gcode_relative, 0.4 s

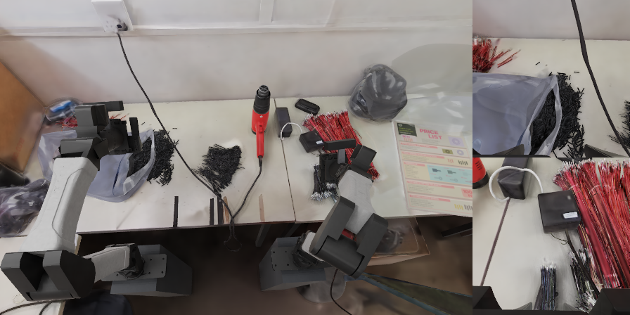R 272 -394 63, 68 7 -73, 9 -100 -1, 39. L 331 270 215, 71 0 -70, 1 -100 2, 74. Camera -109 -43 877, 50 -3 -87, -6 -100 1

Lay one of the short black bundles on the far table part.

T1 G91 G1 X5.6 Y0.2 Z-17.3 A-0.1 B-0.3 C0.3 S38.1
